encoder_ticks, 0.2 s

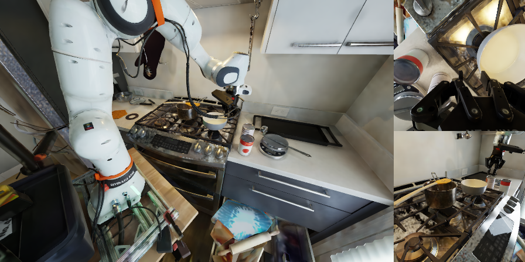R joints -8 17 -6 -113 12 134 -4, 611 -132 178, 8 8 -99, 31 95 10, 40. Camera -13 -456 570, 58 56 -59, 68 -73 -2
1959,2240,1975,760,2187,3575,1998,40

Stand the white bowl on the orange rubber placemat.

1970,2235,1977,761,2181,3547,2037,40
